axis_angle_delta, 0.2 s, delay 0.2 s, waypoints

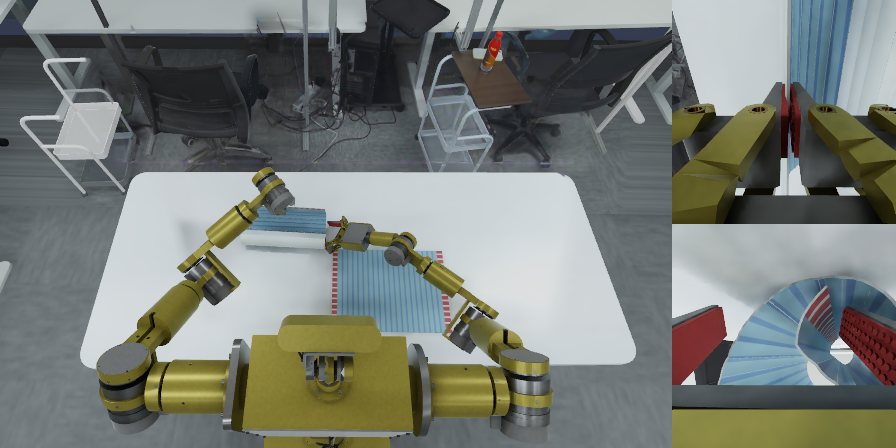R 586 29 24, 36 77 -53, -91 42 0, 81. L 619 168 141, 32 -4 -95, -95 4 -32, 2. Camera -111 -1 1320, 49 -1 -87, 1 -100 2

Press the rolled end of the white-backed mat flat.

right position: -2.5 0.5 -0.1; rotation: 0.02 0.15 0.99 3.5; gripper: 8.3
left position: -0.4 0.8 -1.5; rotation: -0.01 0.29 0.96 6.6; gripper: 0.0
